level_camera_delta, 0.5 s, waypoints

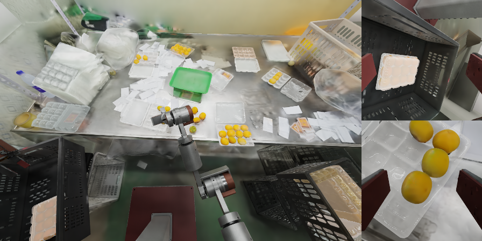R -110 662 376, -21 82 53, 93 0 36, 63. L -767 597 48, 51 70 -50, 49 -72 -50, 84. Camera 764, 0 89 46, 100 0 0

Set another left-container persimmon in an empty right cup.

R494561501500509499501 L500500500500500500499
